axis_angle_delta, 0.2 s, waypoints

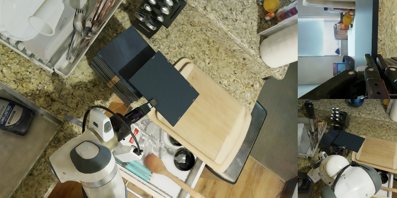R 578 -72 210, 60 -80 -11, -8 7 -99, 7. Camera 425 240 1000, 19 -35 -92, 3 -93 36

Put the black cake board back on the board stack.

position: 3.3 3.4 -0.1; rotation: -0.46 -0.25 -0.85 2.3; gripper: 0.0
